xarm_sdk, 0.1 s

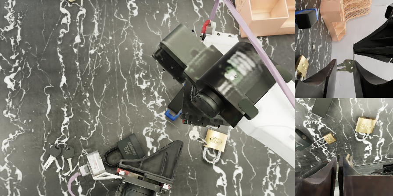R 262 -96 153, 19 -6 -98, -25 -97 1, 5. L 214 -47 126, 92 -38 -4, 2 -7 100, 23. Camera 160 10 750, 24 -3 -97, -10 -100 1
right.set_servo_cartesian([261.6, -96.2, 152.7, 179.2, -11.2, -14.2])
right.set_gripper_position(47)
left.set_servo_cartesian([214.2, -46.6, 126.4, 92.5, -3.2, 67.5])
left.set_gripper_position(218)

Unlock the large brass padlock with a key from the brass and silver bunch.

right.set_servo_cartesian([261.7, -96.2, 152.4, 179.2, -11.2, -14.2])
right.set_gripper_position(0)
left.set_servo_cartesian([212.1, -58.3, 136.1, 90.9, -1.3, 65.9])
left.set_gripper_position(214)
